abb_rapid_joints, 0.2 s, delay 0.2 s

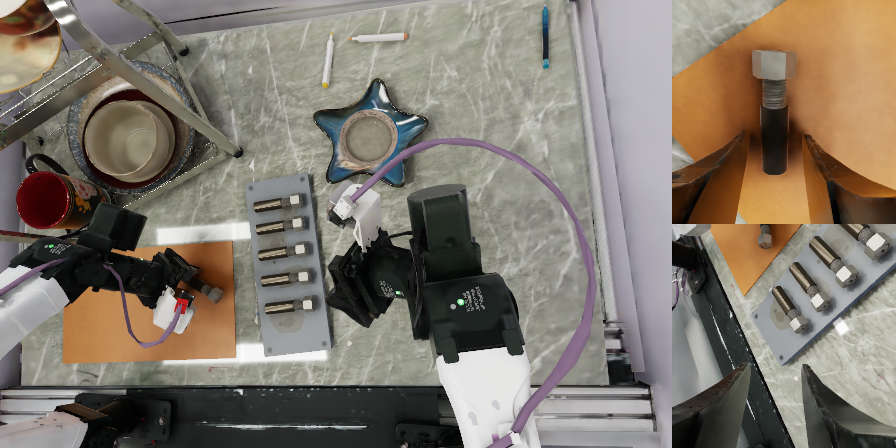R joints 10 90 69 -50 -55 -22, 274 -123 181, 5 85 -53, 70 -41 -58, 43. L joints -14 103 60 -55 31 104, 257 182 23, -23 -49 -84, -90 44 0, 45. Camera 304 -194 707, 10 15 -98, 3 -99 -14
T_ROB_R: MoveAbsJ [9.7,90.2,69.5,-49.7,-55.2,-21.6], vmax, fine, tool0;
T_ROB_R: g_MoveTo 43.5;
T_ROB_L: MoveAbsJ [-14.3,103.1,59.7,-54.9,31.1,104.3], vmax, fine, tool0;
T_ROB_L: g_MoveTo 44.7;

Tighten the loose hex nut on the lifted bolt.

T_ROB_R: g_MoveTo 43.9;
T_ROB_L: MoveAbsJ [-14.4,103.5,59.4,-54.4,30.5,104.1], vmax, fine, tool0;
T_ROB_L: g_MoveTo 45.0;
